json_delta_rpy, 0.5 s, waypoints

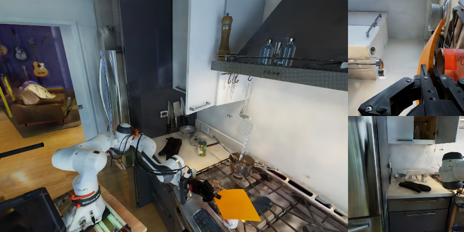R 400 -545 181, 2 -100 9, 0 -9 -100, 7. Camera -207 -775 867, 70 60 -38, 65 -76 0

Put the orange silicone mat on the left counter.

{"arm": {"position": {"x": 73.5, "y": 184.5, "z": 13.8}, "rotation": {"roll": 0.3, "pitch": -1.1, "yaw": 11.4}, "grip": 0.00}}
